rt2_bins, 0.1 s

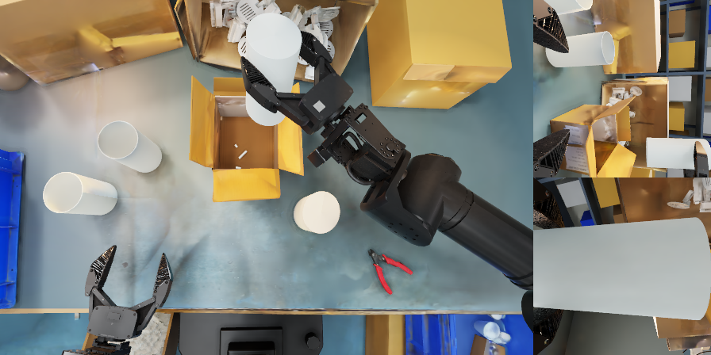R 600 -11 411, 73 69 2, -68 71 17, 83. L 278 221 219, 96 -16 -22, -16 -99 2, 92. Camera 308 1 871, 16 -5 -99, 0 -100 5

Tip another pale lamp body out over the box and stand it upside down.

0 127 117 127 127 127 128 55 128 128 128 128 128 128 0
